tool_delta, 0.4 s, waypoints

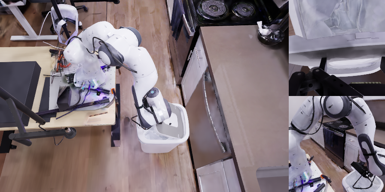R 138 1177 445, 23 97 -1, 6 0 100, 88. Camera 989, 2 89 45, 100 -2 0

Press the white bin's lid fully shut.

R588499573500515495500
